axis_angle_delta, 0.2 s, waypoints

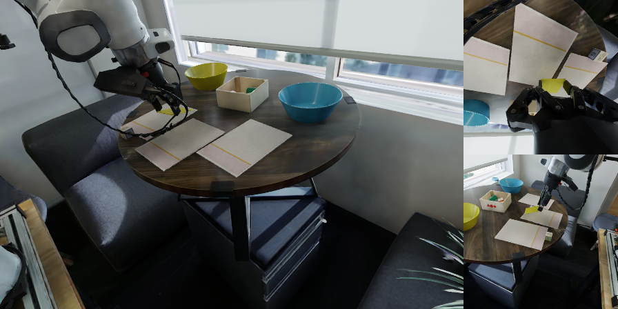R 518 17 85, 27 16 -95, -36 93 6, 59. Camera 232 -584 382, 51 62 -60, 71 -69 -11

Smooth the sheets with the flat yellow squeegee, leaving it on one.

position: 2.3 3.5 -0.5; rotation: 0.32 -0.46 0.83 10.2; gripper: 1.9
